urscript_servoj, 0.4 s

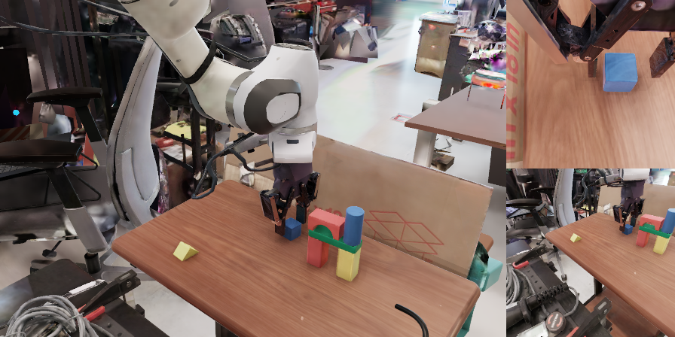R joints 24 48 -20 -97 20 142 90, 661 59 30, 0 -2 -100, -100 9 0, 56. Camera 52 -398 546, 66 60 -46, 67 -74 0
servoj([0.4135, 0.8366, -0.3480, -1.6967, 0.3445, 2.4698, 1.5677])
rq_move(92)

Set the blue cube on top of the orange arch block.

servoj([0.3944, 0.8449, -0.3312, -1.6844, 0.3635, 2.4723, 1.5582])
rq_move(255)
